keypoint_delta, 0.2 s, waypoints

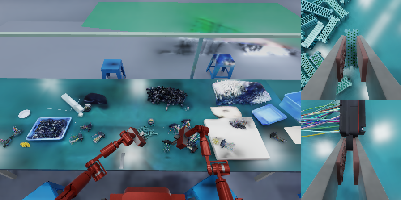R 191 1210 606, -47 88 7, 28 7 96, 7. L -46 1209 651, 46 82 33, 57 1 -82, 12. Camera 1259, 0 74 67, 100 0 0

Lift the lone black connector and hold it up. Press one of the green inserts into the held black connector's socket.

R499500501501499507497498493 L504500498493501510507501489
